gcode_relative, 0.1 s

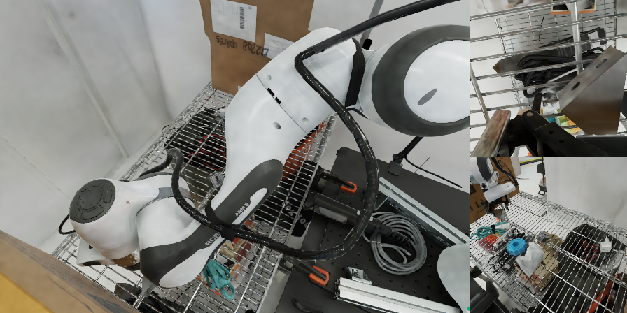R 630 321 17, 0 0 -100, -100 9 0, 80. Camera 366 364 693, 31 -52 -79, -86 -51 0

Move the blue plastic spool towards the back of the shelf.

G91 G1 X-3.7 Y-4.4 Z13.8 A0.0 B0.0 C0.0 S88.2
